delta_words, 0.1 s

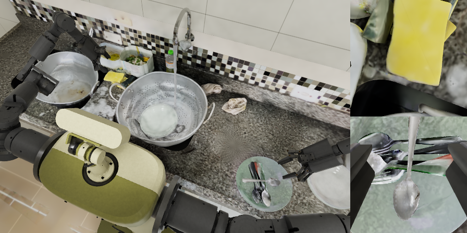R 432 891 303, -55 83 -5, -10 0 100, 48. L -370 936 911, 36 93 10, -9 14 -99, 78. Camera 1088, 0 85 53, 100 0 0

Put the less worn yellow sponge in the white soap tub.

R down 3 near 1 tipaway 0 open 3 L left 1 down 3 away 6 tipaway 1 cw 1 tipright 1
